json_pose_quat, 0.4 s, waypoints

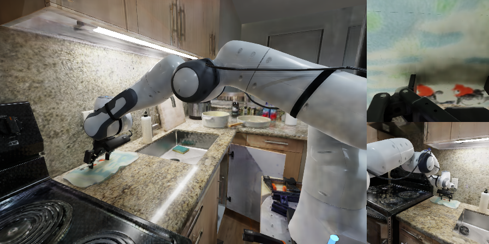R 848 -36 10, 30 2 -95, -5 100 0, 88. Camera 167 438 392, 41 -88 -24, -91 -42 -2
{"arm": {"position": [0.848, -0.036, 0.010], "rotation": [0.152, -0.024, 0.988, 0.004], "gripper": 0.088}}

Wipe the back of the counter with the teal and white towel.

{"arm": {"position": [0.829, -0.095, -0.004], "rotation": [0.128, -0.026, 0.991, 0.003]}}
